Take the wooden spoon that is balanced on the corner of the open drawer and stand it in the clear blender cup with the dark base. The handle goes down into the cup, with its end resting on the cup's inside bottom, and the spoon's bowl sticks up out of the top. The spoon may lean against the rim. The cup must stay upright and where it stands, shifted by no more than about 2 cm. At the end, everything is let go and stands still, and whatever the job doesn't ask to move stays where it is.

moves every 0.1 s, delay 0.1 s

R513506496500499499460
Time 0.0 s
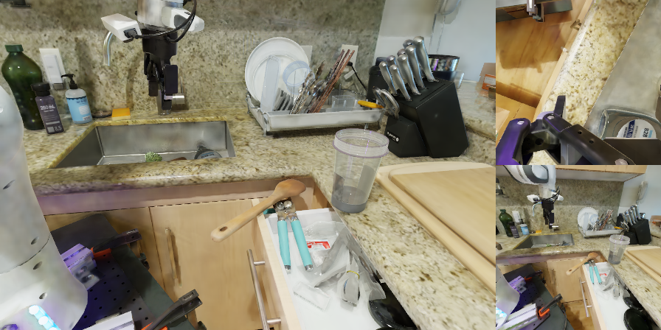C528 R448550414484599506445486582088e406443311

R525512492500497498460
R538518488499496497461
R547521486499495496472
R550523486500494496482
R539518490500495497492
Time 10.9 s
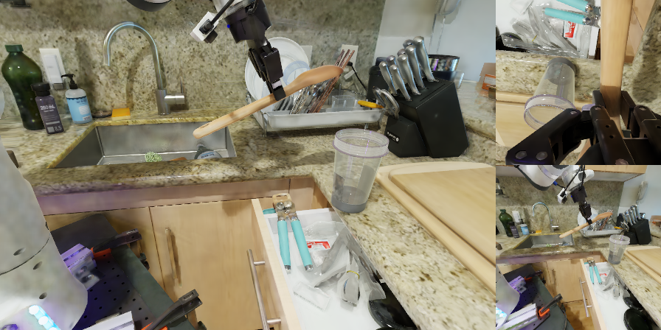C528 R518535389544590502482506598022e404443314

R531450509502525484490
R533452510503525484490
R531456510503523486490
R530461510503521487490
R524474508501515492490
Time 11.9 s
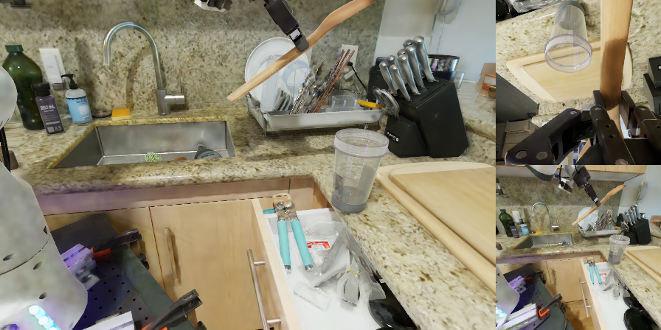C528 R529514393562577489518500598022e402443321

R508496503
R506498503
R503499502
hold
hold
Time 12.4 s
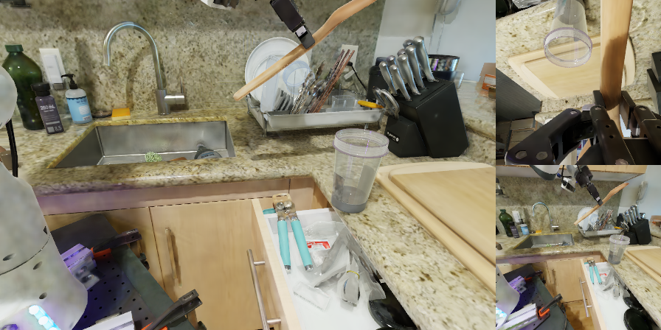C528 R532513394563577487520500598022e405443323

R498500499
R497500499
R497500499
R497500499
R498500499
R498500499
R498500498
R498500498
R498500498
R498500498
R499500498
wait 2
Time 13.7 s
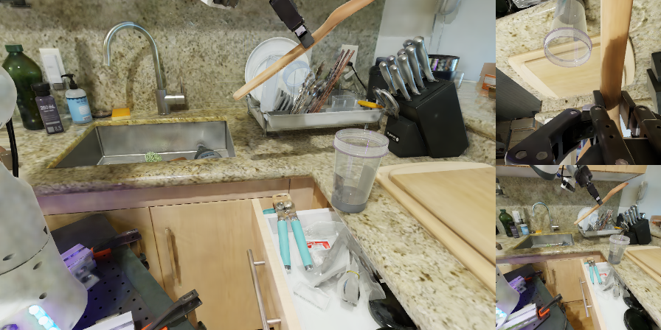C528 R531513394563577487520501598022e405443322

hold
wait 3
R512495494500500496490
R524490489499500492490
R535485483498500488490
R542483481499499486490
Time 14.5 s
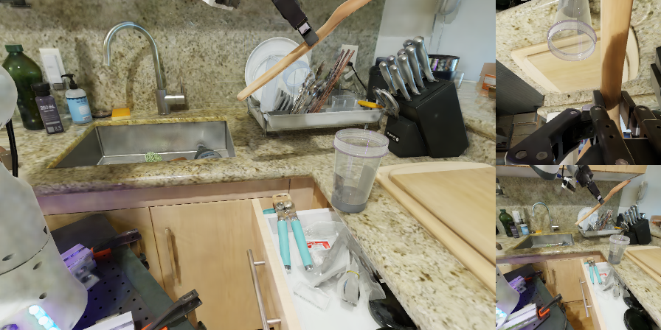C528 R534511392566574485521502598022e404443323

R545483481499499485490
R533490488500499490490
R533491490500499490490
R536490491500498488490
R542488488499498486490
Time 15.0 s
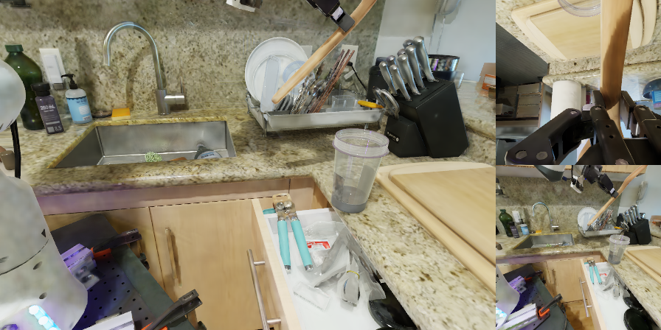C528 R547504383577561482522502598022e405443324

R534493492500498490490
R536495492500498490490
R539492493499497488490
R545489490499497486490
R536493495500498490490
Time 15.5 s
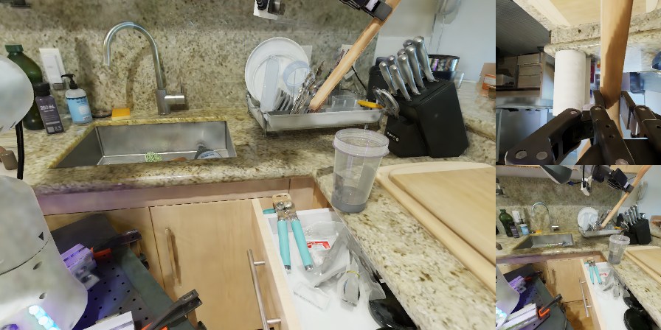C528 R558500376586546480522502598022e408442326

R535508497500498491490
R534521498500497490490
R533528498500497490490
R526539500501498494490
R517545503502499497490
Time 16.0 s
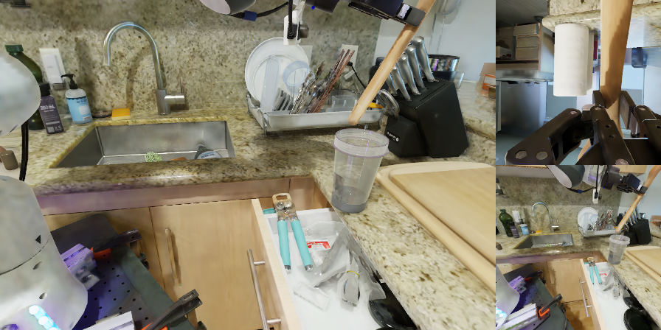C528 R568503370592532480520502598022e416442328

R510548506
R506536506
R503537505
R501539504
R499544504
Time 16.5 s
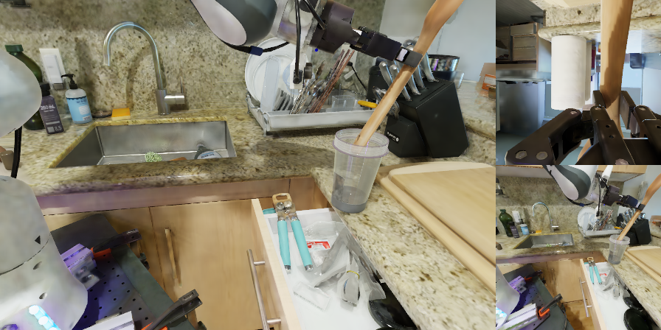C528 R571518370593531481520501598022e425442329

R500538504
R500535505
R501530506
R500527506
R500524506
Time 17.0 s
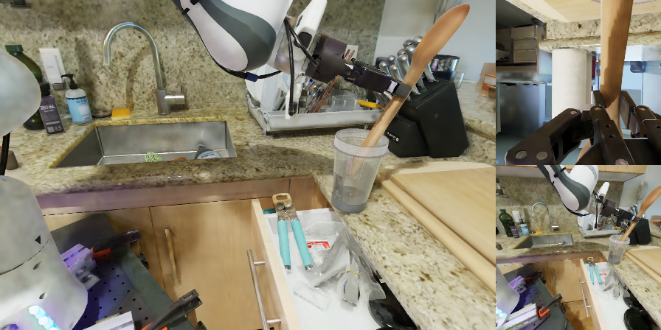C528 R570530370593531481520501598022e431443329

R500521505
R501516505
R501514504
R501514504
R501514504
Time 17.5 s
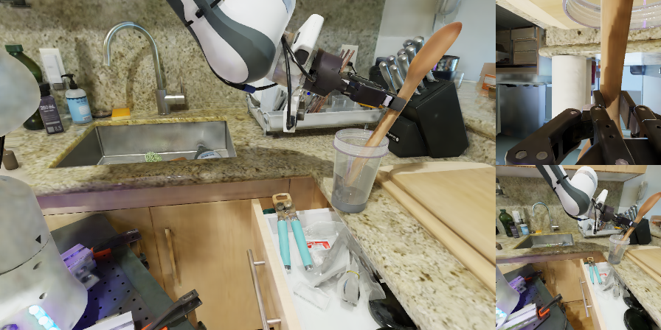C528 R569535371593531481520501598022e434444330

R500515505
R500515505
R501512505
R501509505
R501506504
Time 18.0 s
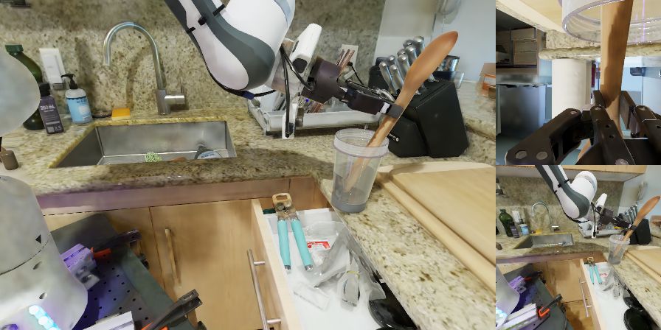C528 R569539371593531481520501598022e436444330

R501505504
R501505504
R501505504
R501505504
R501504502
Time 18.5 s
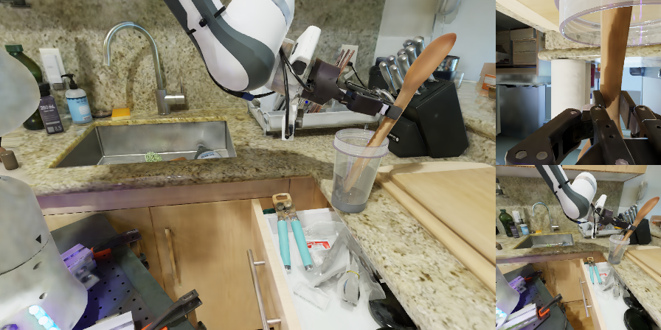C528 R569539371593531481520500598022e437444330

R502502501
R502500500
R502499500
R502498500
R502498500
R502499500
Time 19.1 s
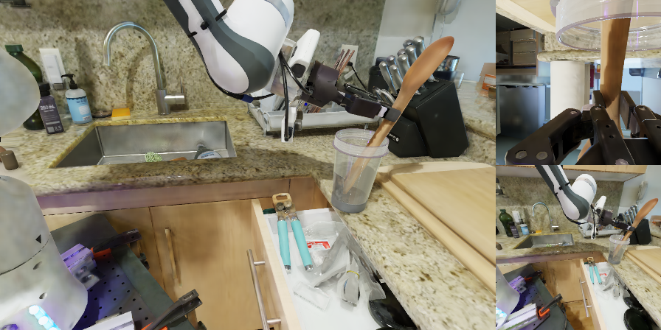C528 R569540372593531481520500598022e438444330

hold
hold
hold
R500501500500499500524
R500501500500499500524
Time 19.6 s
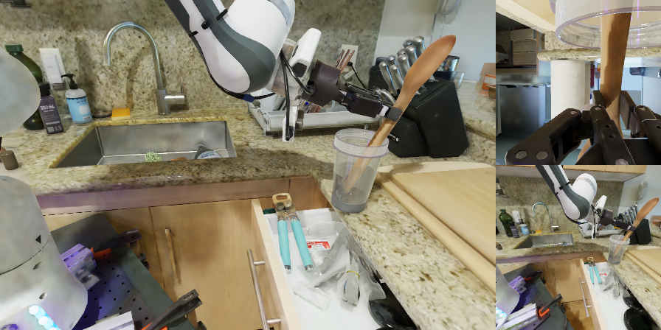C528 R569540372593530481520500598022e438444330

R500501500500500500524
R499501500500500500515
R499501501500500500506
hold
hold
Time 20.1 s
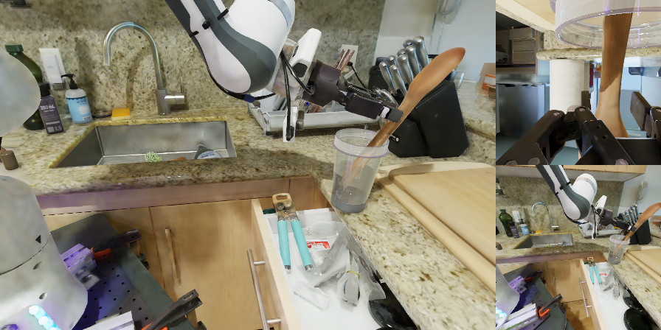C528 R570540372593530481519500598046e438444330

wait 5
R488496502
R477492504
R465488505
R458485503
R457483501
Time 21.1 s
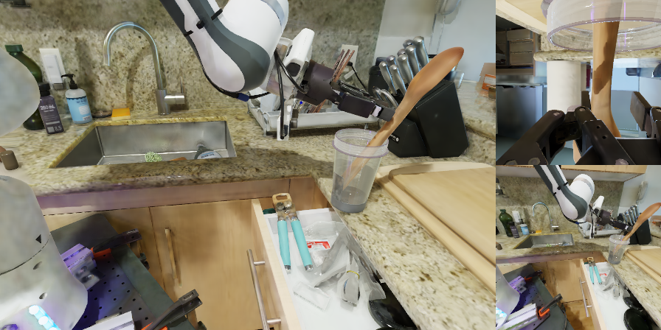C528 R566540375594531483518500598046e435444331

R460483498
R468486495
R473489493
R477491493
R479493495
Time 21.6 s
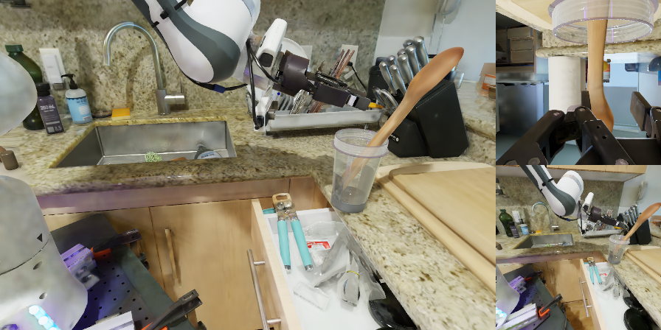C528 R556536377594529482519499598046e425442331

R480493496
R481493497
R481493497
R482494497
R484495496
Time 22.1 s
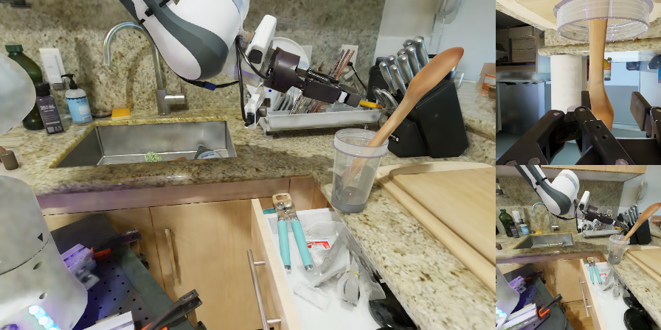C528 R552534377594529482519499598046e421442331

R487496496
R489497496
R490497496
R491498496
R491498496
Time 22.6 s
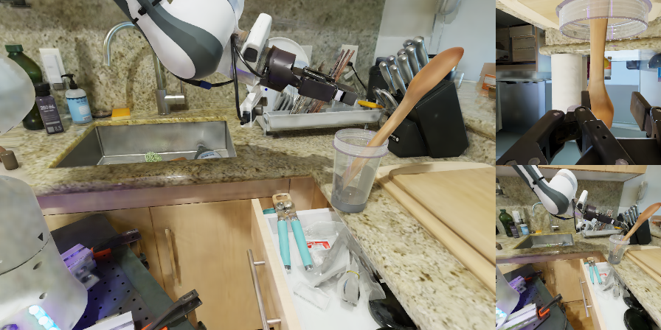C528 R550534377594529482520499598046e418442330

R492497497
R495497498
R497498498
hold
R501502499
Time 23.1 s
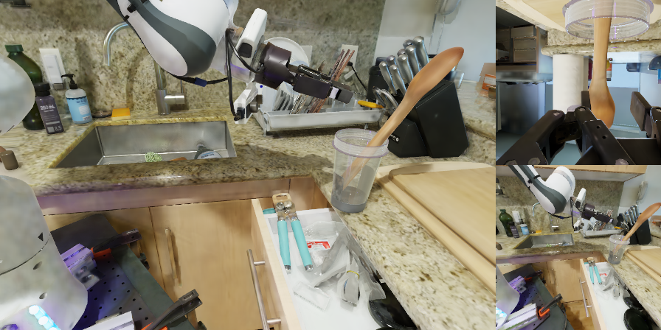C528 R548533376594530481519500598046e415442330

R502502500
R502502500
R502502500
R502502501
R502502501
R502502502
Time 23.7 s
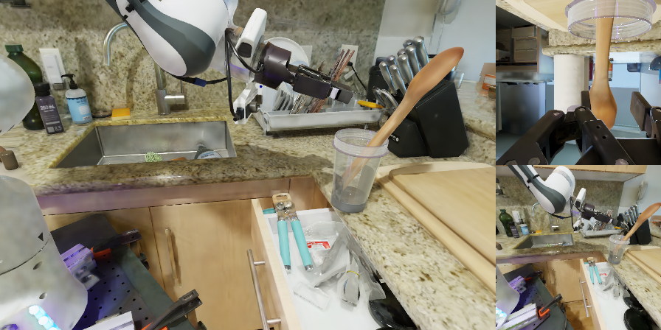C528 R548533376594530481520500598046e415442330

R502502502
R502502502
R502501502
R502500501
R502499501
R502498501
R502498501
R501499501
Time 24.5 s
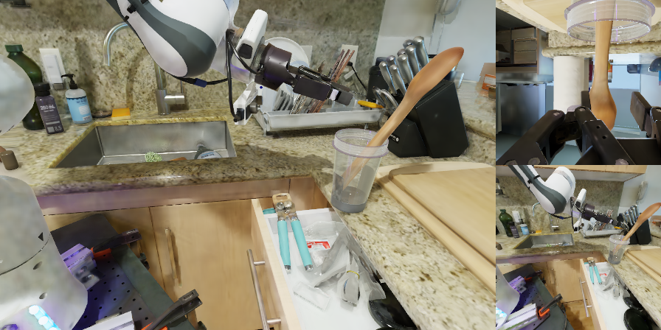C528 R548533376593530481520500598046e415442330

hold
hold
hold
hold
hold
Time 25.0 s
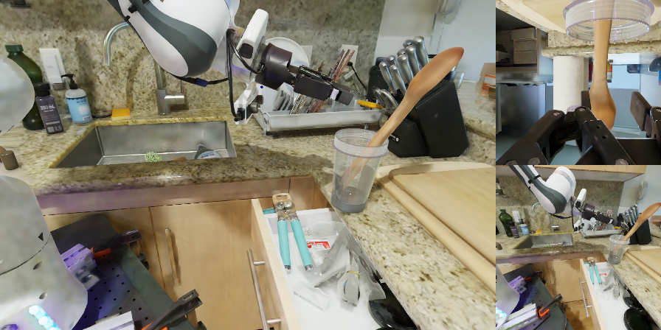C528 R548533376593530481520500598046e416442330

hold
hold
hold
hold
hold
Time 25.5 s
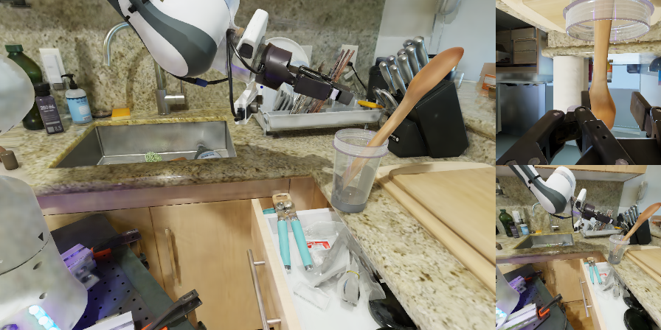C528 R548533376593530481520500598046e416442330

hold
hold
hold
hold
hold
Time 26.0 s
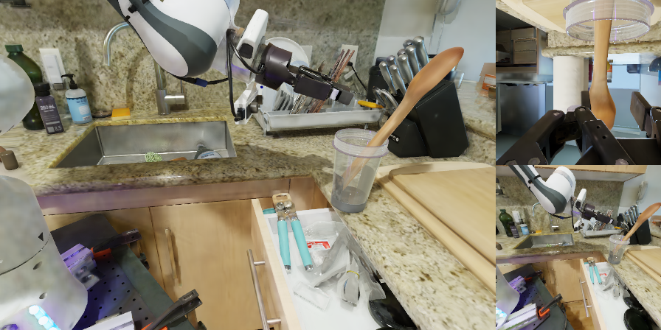C528 R548533376593530481520500598046e416442330

done
